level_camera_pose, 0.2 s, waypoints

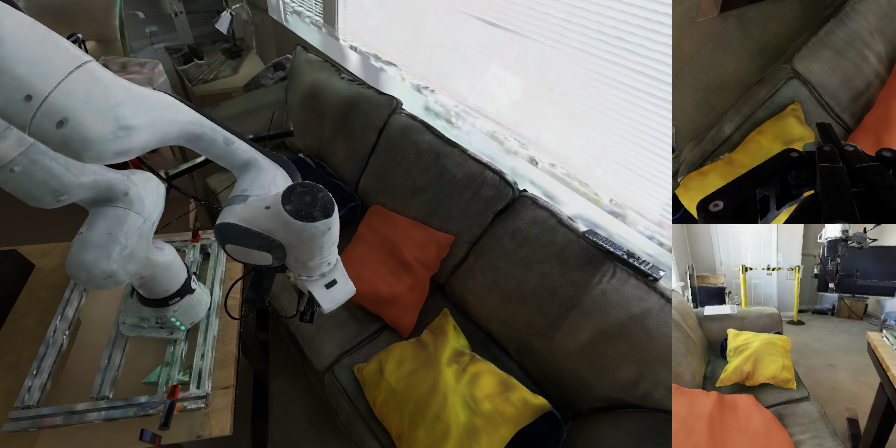R -49 659 303, -4 100 2, 14 -2 99, 0. Camera 1353, 0 78 63, 100 0 0
R488665326496600502514498599000

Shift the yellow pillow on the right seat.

R495685330502600503535496593000
